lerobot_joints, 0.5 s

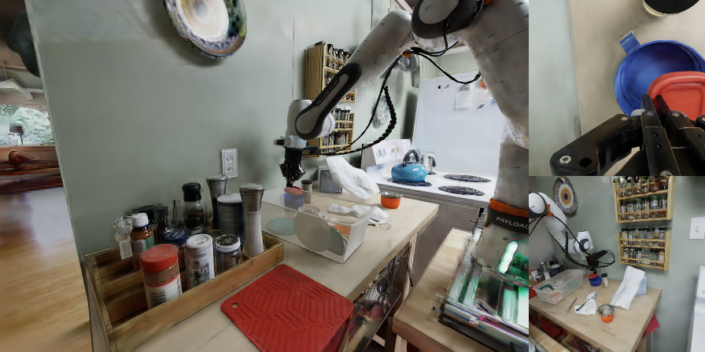R joints 9 25 1 -115 -5 148 -75, 640 105 99, 15 -1 -99, -99 4 -15, 6. Camera 32 756 326, 75 -63 -20, -64 -76 -1
{"j1.pos": 8.7, "j2.pos": 24.9, "j3.pos": 1.0, "j4.pos": -114.5, "j5.pos": -5.3, "j6.pos": 148.0, "j7.pos": -75.3, "grip.pos": 7}

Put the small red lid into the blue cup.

{"j1.pos": 7.2, "j2.pos": 26.6, "j3.pos": 1.9, "j4.pos": -112.6, "j5.pos": -5.2, "j6.pos": 149.0, "j7.pos": -79.6, "grip.pos": 0}
